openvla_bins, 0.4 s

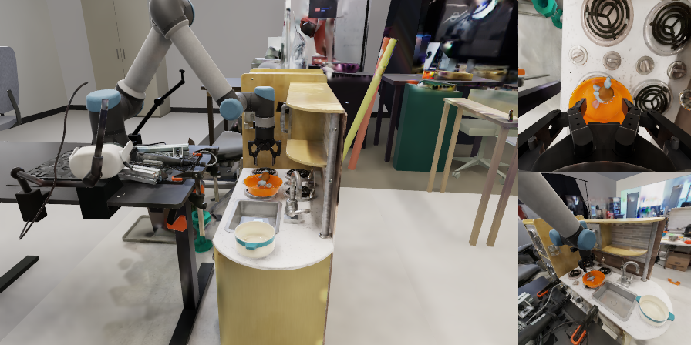R 23 -43 1374, 0 93 37, 100 -2 3, 60. Camera 601, 0 -93 -37

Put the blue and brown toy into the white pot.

127 158 138 128 128 128 179
